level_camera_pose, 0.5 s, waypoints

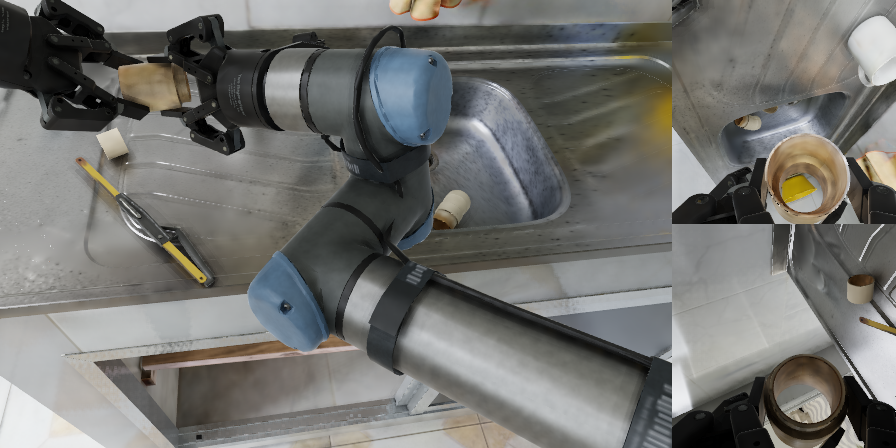R -169 337 444, -83 34 44, 14 89 -43, 53. L -201 336 433, 65 64 41, -24 -34 91, 53. Camera 663, 6 79 61, 100 -7 0
R458584361417534544514589457053 L450584358565564541476466591053

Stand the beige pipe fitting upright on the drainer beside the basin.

R458584361417534544514589458013 L449584358565563541476466591078
